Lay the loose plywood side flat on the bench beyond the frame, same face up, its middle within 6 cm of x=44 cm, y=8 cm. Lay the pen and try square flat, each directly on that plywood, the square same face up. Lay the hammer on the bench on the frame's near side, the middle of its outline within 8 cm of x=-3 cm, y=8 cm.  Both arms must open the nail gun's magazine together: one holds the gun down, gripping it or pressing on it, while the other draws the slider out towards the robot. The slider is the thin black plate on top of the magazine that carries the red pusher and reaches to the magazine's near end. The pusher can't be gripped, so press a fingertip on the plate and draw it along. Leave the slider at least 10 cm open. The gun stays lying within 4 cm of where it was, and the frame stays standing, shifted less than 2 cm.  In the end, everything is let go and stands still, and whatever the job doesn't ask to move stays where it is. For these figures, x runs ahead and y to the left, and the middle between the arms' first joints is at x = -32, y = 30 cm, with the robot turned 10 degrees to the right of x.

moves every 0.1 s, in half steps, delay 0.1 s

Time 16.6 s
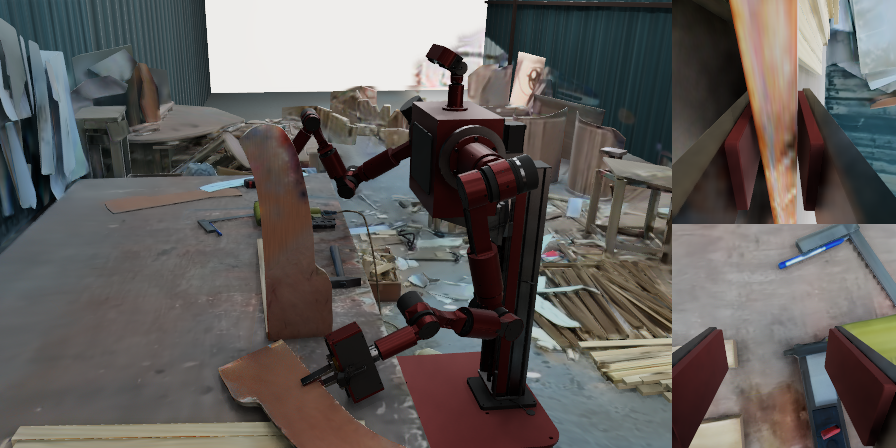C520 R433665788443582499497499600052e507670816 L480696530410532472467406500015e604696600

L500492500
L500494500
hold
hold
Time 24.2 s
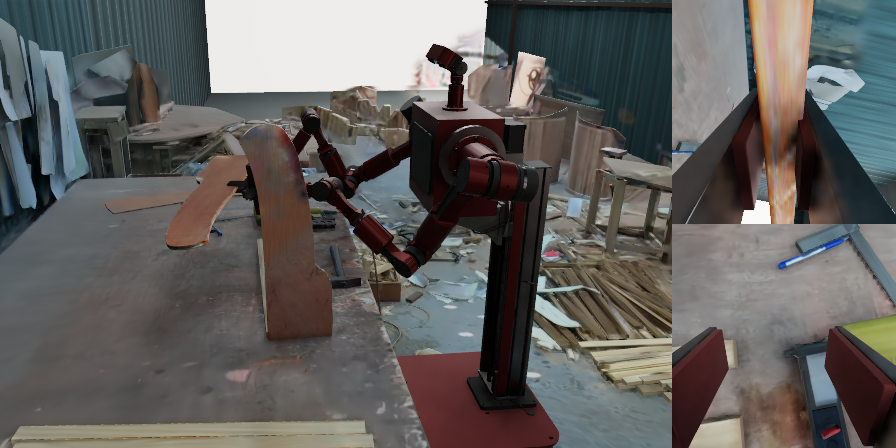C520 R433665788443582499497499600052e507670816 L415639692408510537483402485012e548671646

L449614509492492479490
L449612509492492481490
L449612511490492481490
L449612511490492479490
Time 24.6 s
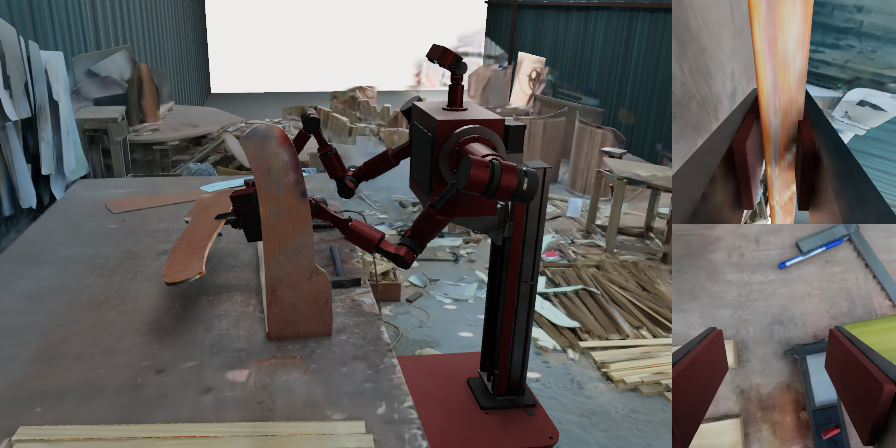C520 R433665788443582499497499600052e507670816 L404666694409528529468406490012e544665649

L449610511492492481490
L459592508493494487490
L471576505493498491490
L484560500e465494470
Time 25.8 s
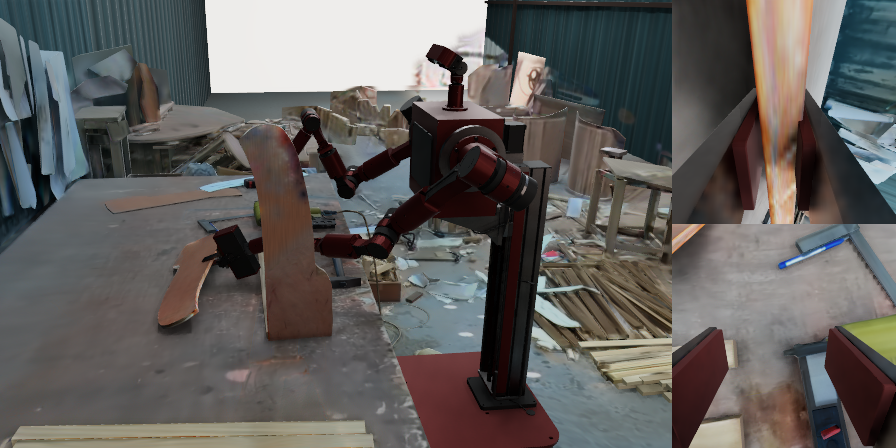C520 R433665788443582499497499600052e507670816 L394696696411538524459409494012e529657643

hold
L502502498500498496514
L502504498499498494511
L502502500501498494516
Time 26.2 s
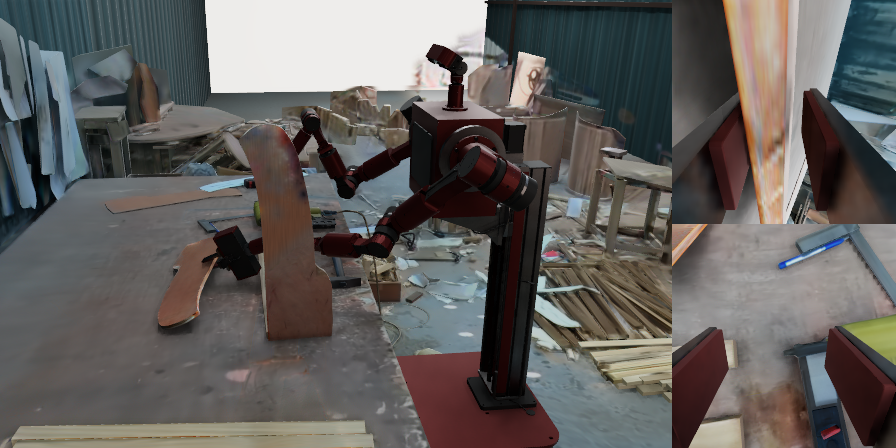C520 R433665788443582499497499600052e507670816 L395700696412542523456411495025e529656644

L502500500499500494514
L502500500499500494519
L500498500501500492516
L500500500501500492518
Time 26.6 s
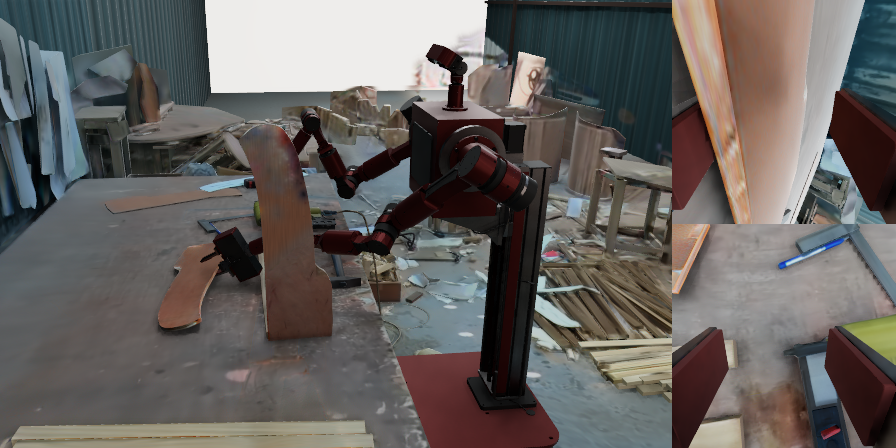C520 R433665788443582499497499600052e507670816 L396700695414547522451413496055e529655645

L502498502501498494515
L502500500499500494514
L502500502499500494512
L506500501
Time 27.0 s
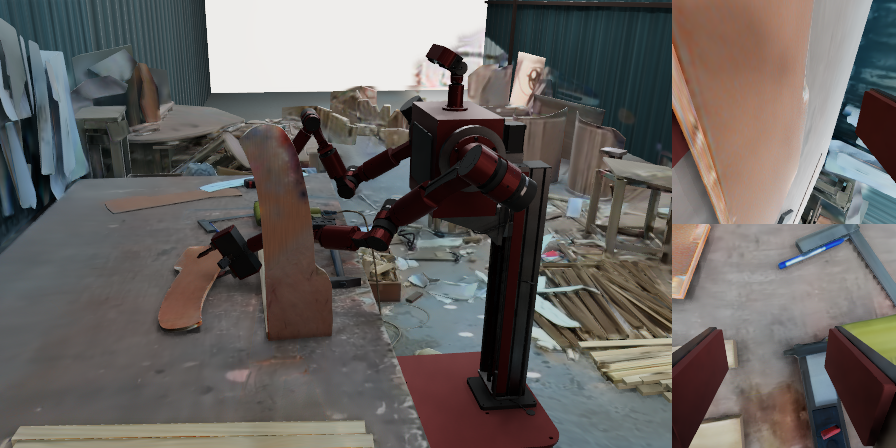C520 R433665788443582499497499600052e507670816 L395699695416550522449414496082e529653647

L508498499
L518502498
L527500495
L537498490
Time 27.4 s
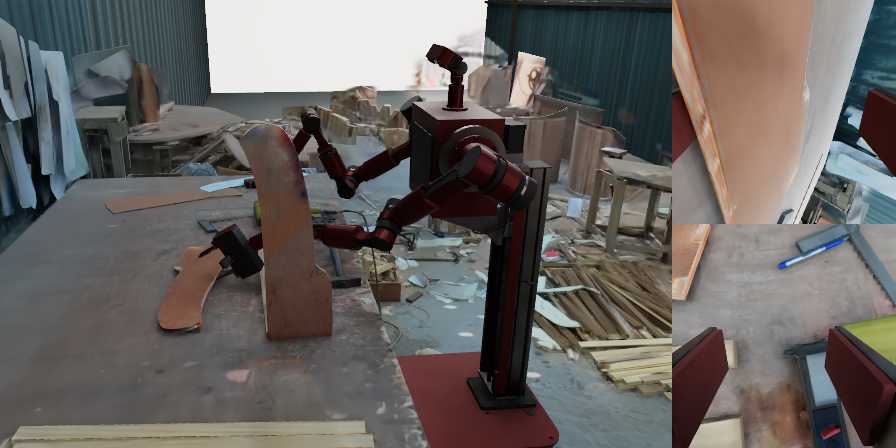C520 R433665788443582499497499600052e507670816 L399699694416550521448414497083e533655650

L546496485
Re498498500 L529500493e536528506
Re498498500 L512506501e506524483
Re498500498 Le498518482
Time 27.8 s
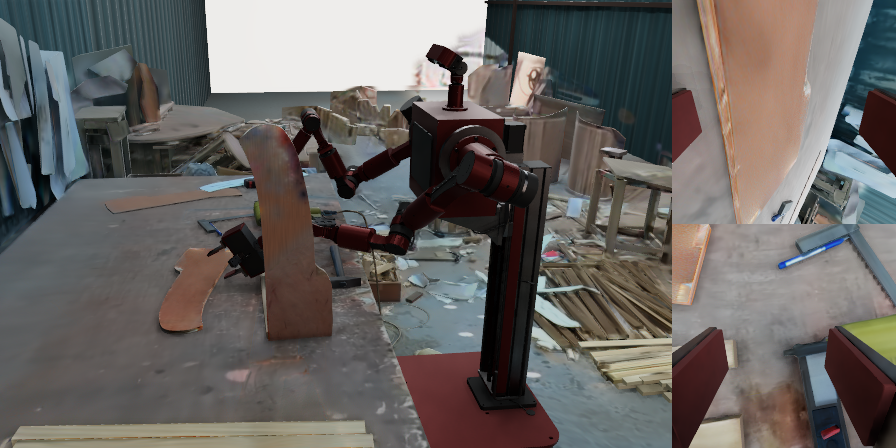C520 R433665788443582499497499600052e507670817 L404697693416550522448414496083e541660653

Re498500498 Le496514483
L517474474501500508500
Re498498500 L517474476501500506500e531532493
L527474473506500505500
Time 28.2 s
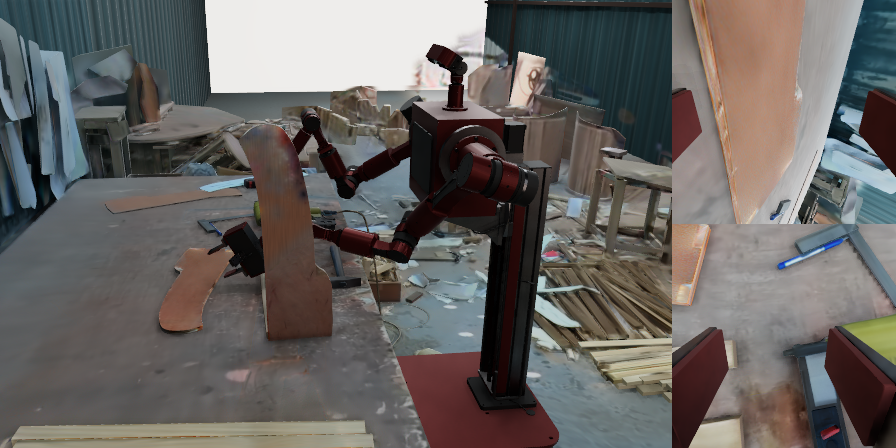C520 R433665788443582499497499600052e507670817 L406694689414547522451413495083e545665650

L529454459503502510500
L530462463505500509500
L520474478503500506500
L515486492e508522479
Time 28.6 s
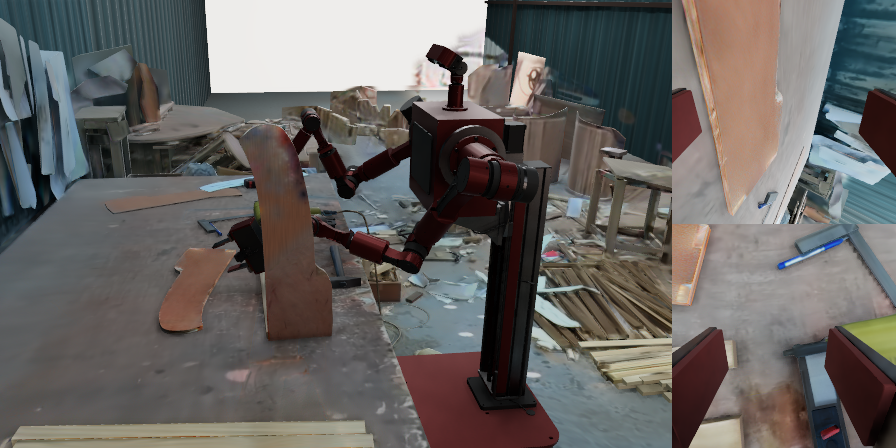C520 R433665788443582499497499600052e507670817 L411684680411540522458409493083e551671648

L508492501e500516480
L504500504
L503500506
L505500509
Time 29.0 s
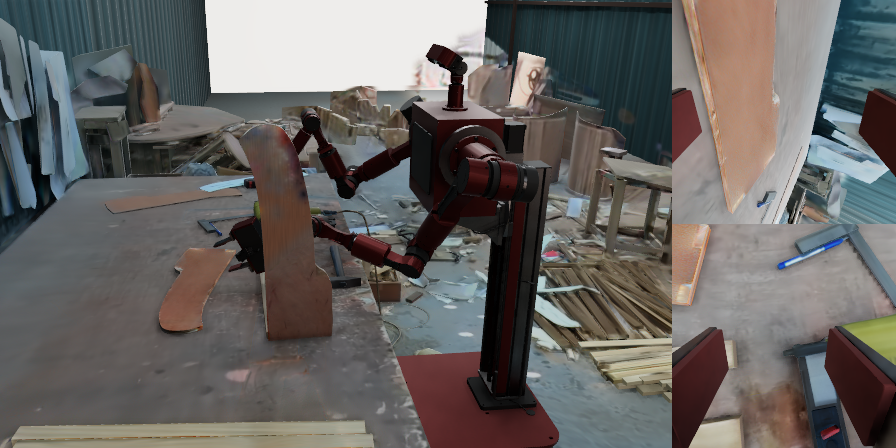C520 R433665788443582499497499600052e507670817 L411684680411540522458410494083e551673646

L505500509
L503500506
L502500504
hold
hold
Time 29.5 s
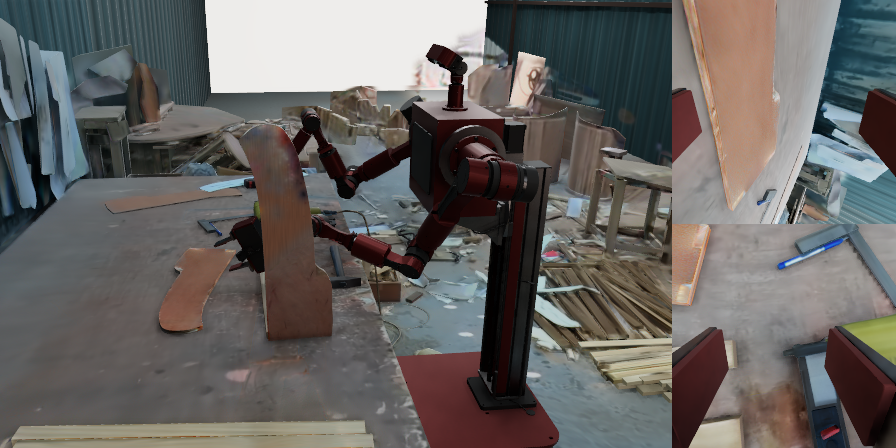C520 R433665788443582499497499600052e507670816 L412684681411540523458410494083e552674646

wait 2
R488508501498510500500 L510494499492504501500
R478514502498518500500 L523490496486506500500
R456528499494534499494 L547478493470508499500
R434540499492550499494 L565466491454514497500
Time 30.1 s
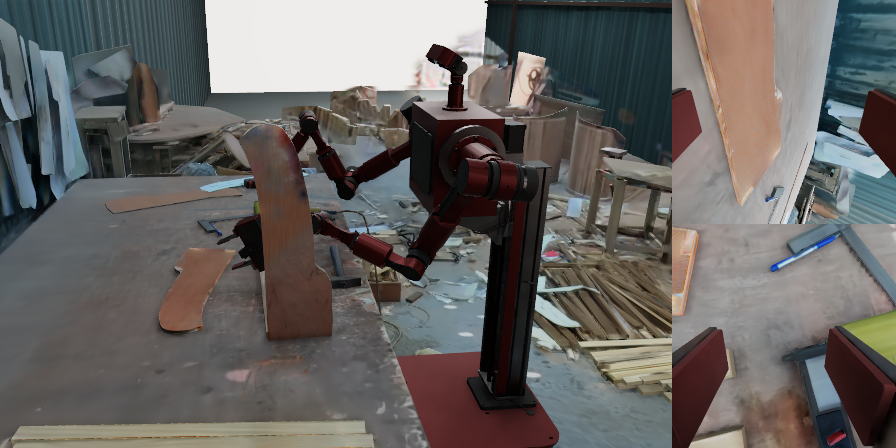C520 R427669789444582506514502599048e506670811 L417681680412543521458410508083e553675645

R420550495492560499494 L582462489444518496500
R414554495490568499495 L592458484438518495500
R412556495490568499494 L599462480440524494500
R412556495490568501495 L603466477443530492500
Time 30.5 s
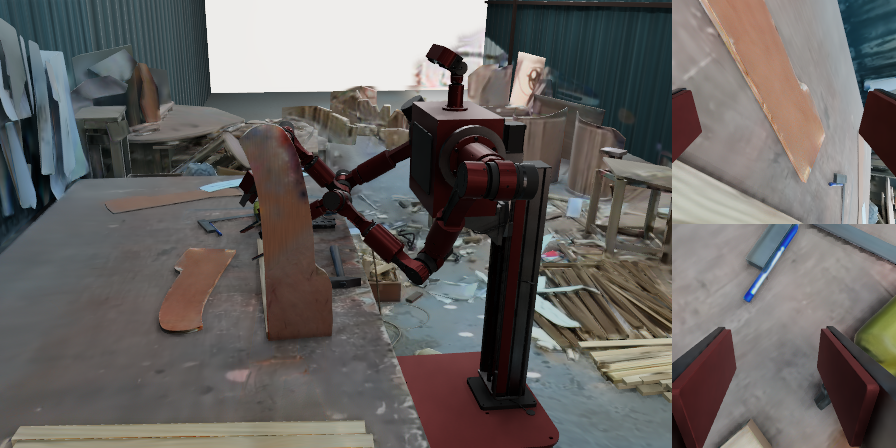C520 R409681789453584527561509579041e499666796 L437672676417554513460426554083e556678643

R422548494490560499495 L608476469447534488491
R430540495492552499495e450432424 L612482464450538483491
R452526497496536500500e466446444 L613492458454542479490e500502500
R473516493498520500500 L614498454458546475491e499498506
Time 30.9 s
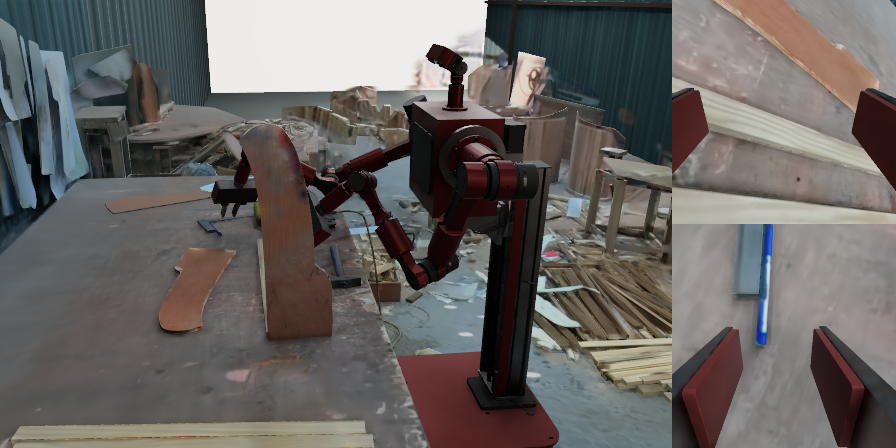C520 R394690788466586539587512548036e490656782 L461668668428568511476460588070e556680640

R486506499498510500500 L616502452461544474489
L616498452462544476490
L601500457466540478491
L588500463470536481493e483486508
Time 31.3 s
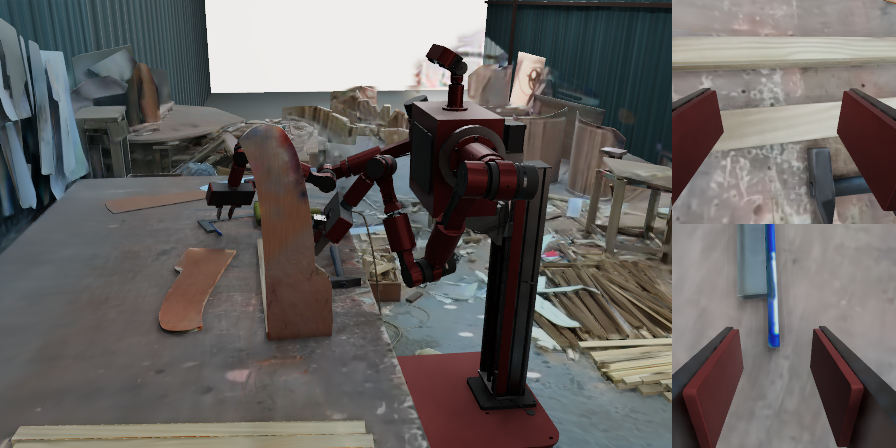C520 R393691788468586539589513544036e488653779 L486668658447584511503489599055e553679640

L559500474479524486495e498488518
Re503502486 L534500486489512491500
Re505504487 L515498494494506497500
hold
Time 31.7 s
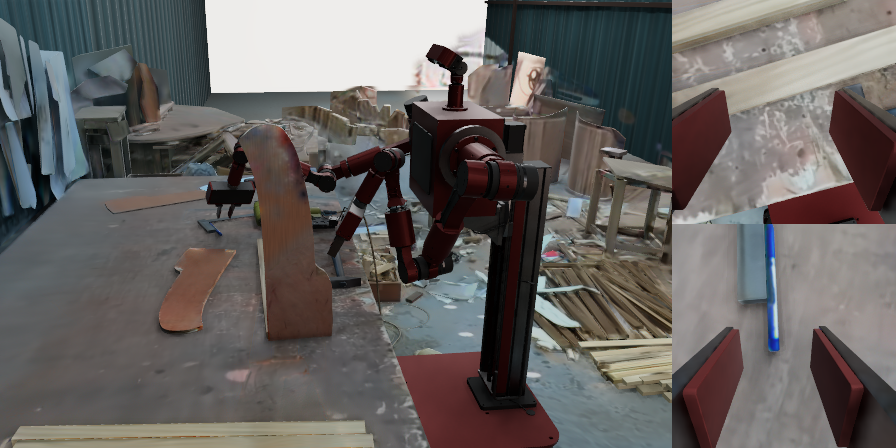C520 R392690789468586540589513544036e488652778 L495668654455589507515500599051e551677641

hold
hold
hold
hold
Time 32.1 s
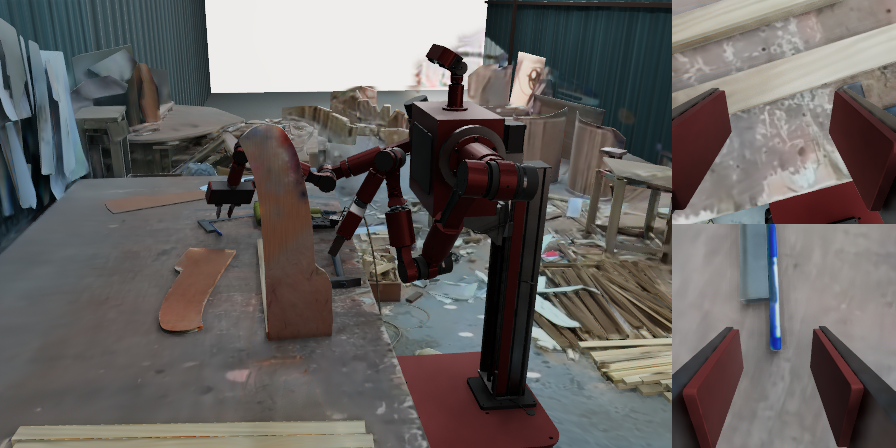C520 R392690789468586539589513544036e488652778 L495668654455589507516500599051e551677641

hold
R496512502
R493524505502498498500
R486546515502496496500
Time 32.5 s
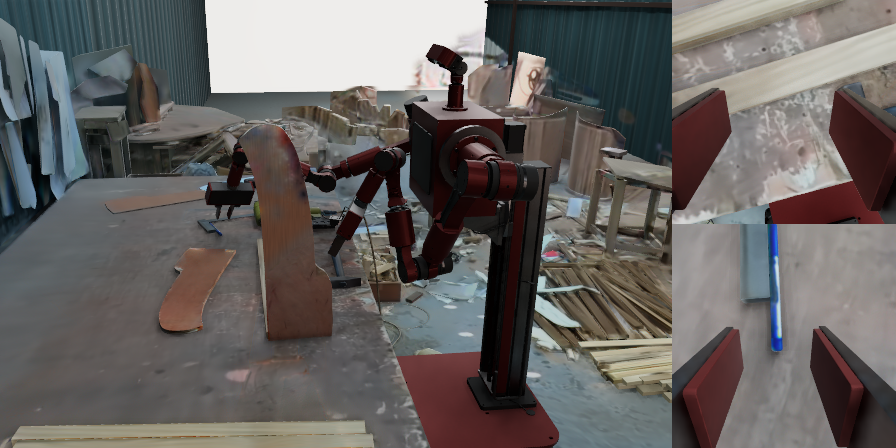C520 R391692789468586539589513544036e488652778 L495668654455589507516500599051e551677641

R478568520502496496500
R479562524
R479550526
R488534517
